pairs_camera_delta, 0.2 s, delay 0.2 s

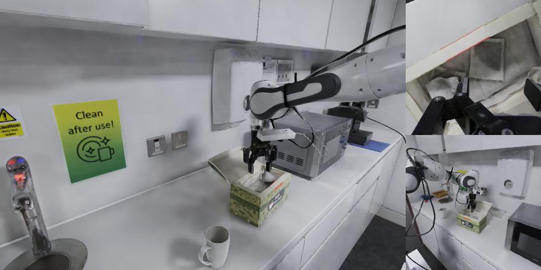R 224 143 826, 3 99 17, -95 7 -30, 73. Camera 552, 0 -95 -31

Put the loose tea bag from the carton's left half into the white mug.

position x=+1 y=+1 z=+5 rotation rx=+0.3 ry=+1.1 rz=-1.9 grip=+1
